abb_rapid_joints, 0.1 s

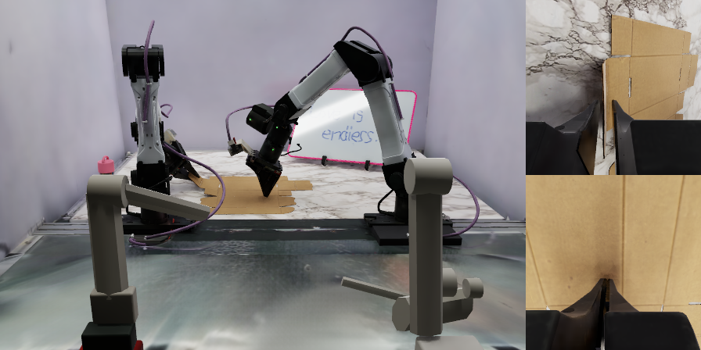R joints 55 110 69 -26 -12 -33, 212 37 25, 2 44 -90, 100 0 3, 0. L joints 11 92 33 10 41 -19, 321 253 39, 61 -54 -58, 0 -73 68, 13. Camera -1078 50 461, 96 -1 -29, -1 -100 0
T_ROB_R: MoveAbsJ [55.3,110.2,69.3,-26.2,-12.5,-32.8], vmax, fine, tool0;
T_ROB_R: g_MoveTo 0.0;
T_ROB_L: MoveAbsJ [10.9,92.2,32.5,10.2,41.4,-19.2], vmax, fine, tool0;
T_ROB_L: g_MoveTo 12.9;

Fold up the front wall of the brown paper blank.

T_ROB_R: MoveAbsJ [55.3,110.9,67.2,-24.8,-12.9,-33.2], vmax, fine, tool0;
T_ROB_L: MoveAbsJ [12.0,100.8,45.8,-16.4,48.1,-5.1], vmax, fine, tool0;
T_ROB_L: g_MoveTo 12.0;
